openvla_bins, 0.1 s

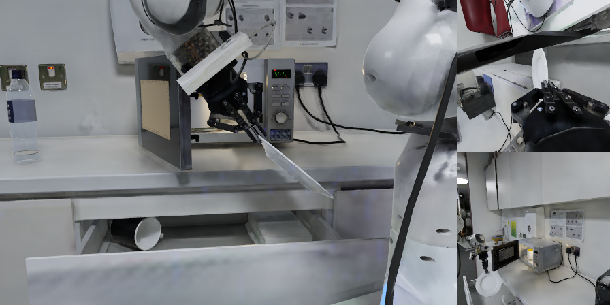R 56 -31 806, 61 77 20, -79 62 0, 5. Camera 214, -1 -98 -18

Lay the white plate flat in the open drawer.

124 138 128 128 128 128 1
